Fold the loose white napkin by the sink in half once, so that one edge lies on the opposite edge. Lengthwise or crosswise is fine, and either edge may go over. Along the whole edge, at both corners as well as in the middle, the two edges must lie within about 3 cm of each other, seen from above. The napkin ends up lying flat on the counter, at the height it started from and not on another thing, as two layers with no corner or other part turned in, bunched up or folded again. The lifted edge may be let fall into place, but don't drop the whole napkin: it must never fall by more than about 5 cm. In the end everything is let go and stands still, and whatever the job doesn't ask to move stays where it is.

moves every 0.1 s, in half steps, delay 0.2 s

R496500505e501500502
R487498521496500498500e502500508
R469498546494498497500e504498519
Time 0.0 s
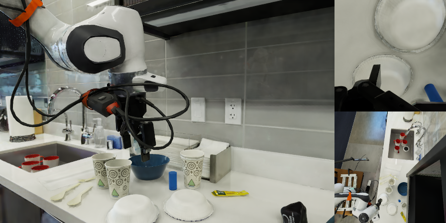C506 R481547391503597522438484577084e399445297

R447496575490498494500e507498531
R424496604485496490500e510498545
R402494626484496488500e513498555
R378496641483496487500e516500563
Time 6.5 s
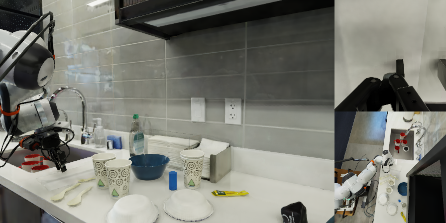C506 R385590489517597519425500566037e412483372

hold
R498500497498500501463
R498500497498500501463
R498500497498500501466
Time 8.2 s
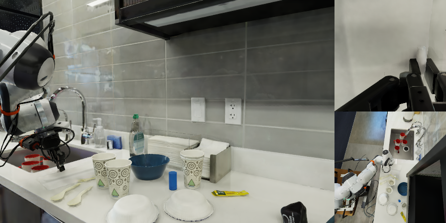C506 R384589488519597517423504563008e410483372

R481422491475472461492
R494422494475476457492
R519426496475482454492
R535432496473486451492
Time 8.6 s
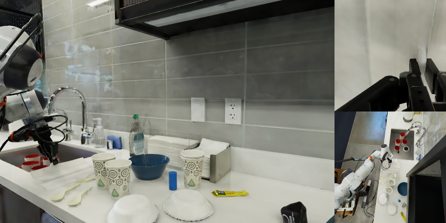C506 R378577484536593508417528548008e401484372

R547440493475492450492
R553448492475494450492
R558454489475498450492
R562456487475500450492
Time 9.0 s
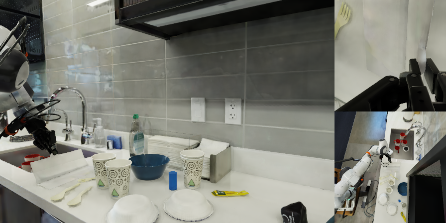C506 R383568481554584501422549539008e394486373

R562468487475502450492
R558478489475502450492
R556496488479502457492
R550510490485502467492
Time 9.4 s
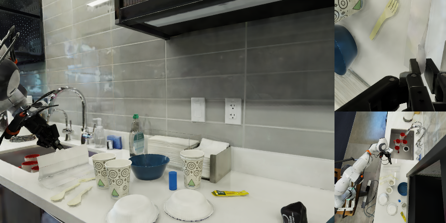C506 R392563477574566491439573530008e386493376

R545514490490502476492
R535504493494502482492
R526496497503502501492
R516494495511502519492
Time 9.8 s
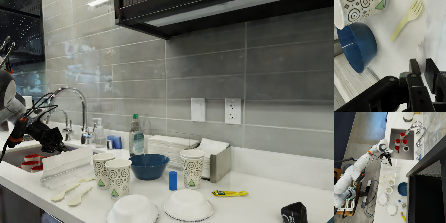C506 R397567476580558488446580526008e385497377

R510494497519500533492
R509492492525502543492
R509488483526502545492
R509488476526504545492
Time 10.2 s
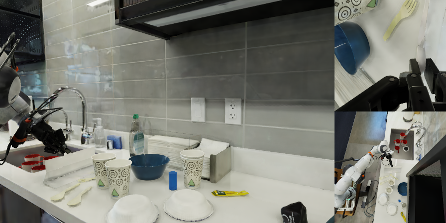C506 R398568479570571493434568532008e392490375

R506494471526504545492
R507498468526504545492
R508502465525504543492
R509502464525504543492
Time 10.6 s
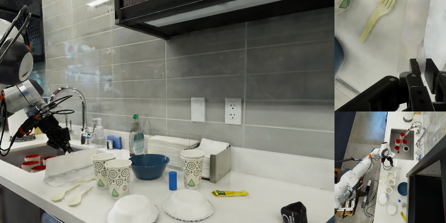C506 R399568480549587503419545539008e403478368

R509502464525504543492
R509500464525504543492
R511500463525504543492
R511500463525502543492
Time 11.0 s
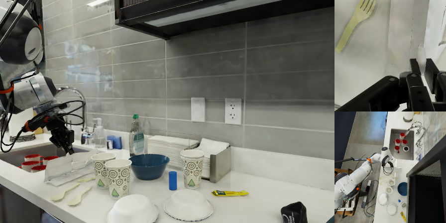C506 R400569479530595512413522544008e412470361

R508496465517500529492
R505494469509498516492
R497490474503498505492
R487488482
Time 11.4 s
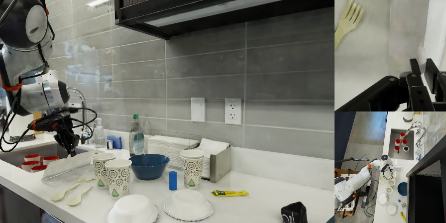C506 R403570477512597522412501547008e418465354

R487488486
R493488488
R499490491
R503492494
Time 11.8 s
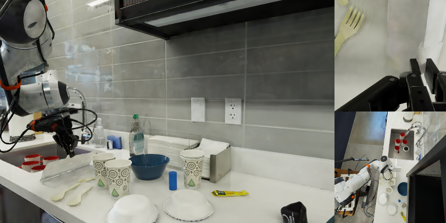C506 R401570475511597522411500546008e418463352

R502496496
hold
hold
hold
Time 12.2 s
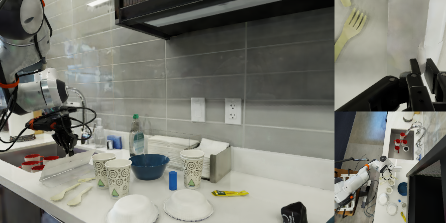C506 R401569474512597522411500546008e418462351

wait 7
R516512495505500509492
R531524486510500517492
R543536479509500520492
R547540473507500517492
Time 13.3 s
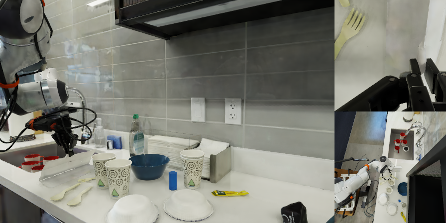C506 R401569475508597525411496546008e420462351

R536534474507500512492
R516522479504500507492
R504520484
R500516488
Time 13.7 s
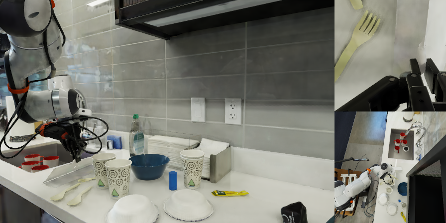C506 R409575472501596529412487546008e424462349

R499516491
R505518493
R508520493
R511522496
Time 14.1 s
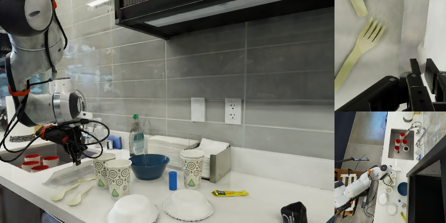C506 R409577471500596529412486546008e425462349

R510522497
R509518499
R505514501
R505510501
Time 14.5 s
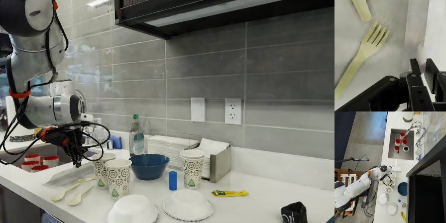C506 R410579470499596528412486546008e425462349

R504508502
R504508502
R504508502
R504508502
R504506502
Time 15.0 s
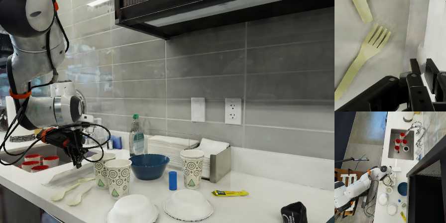C506 R410580470499596528412486546008e426463349

R501504502
hold
hold
hold
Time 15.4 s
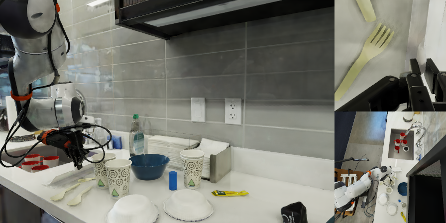C506 R411581470500596529412486545008e426463349

hold
hold
hold
hold
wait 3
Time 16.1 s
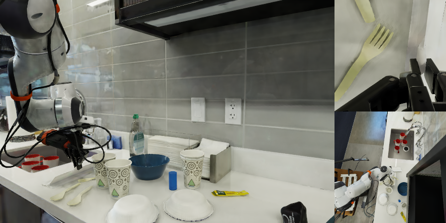C506 R411581470500596529412486545008e426463349

R501490502499500498540
R503484501498500497540
R490442494493500488540
R478404485488500479540
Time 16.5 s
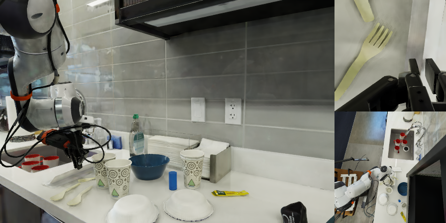C506 R410580470500596529412486545018e425462349

R460374463488500479540
R444358444489500481540
R436368419490502487540
R434384399489502490532
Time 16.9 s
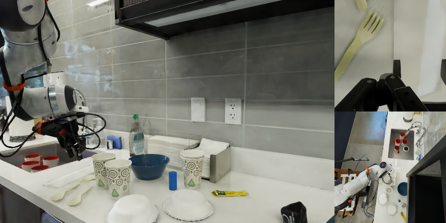C506 R405566470507596527411494545051e419458344

R431406383490502492524
R431422369492500493515
R456454394492498493507
R486480420492496493500
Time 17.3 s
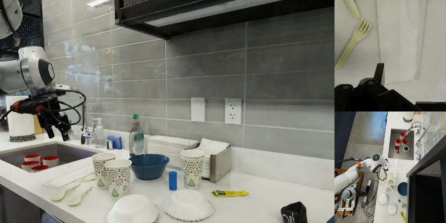C506 R391547459510596526412496547084e407450331

R507500445493496495500
R511514463492496498500
R512516472491496501500
R507514477491494501500
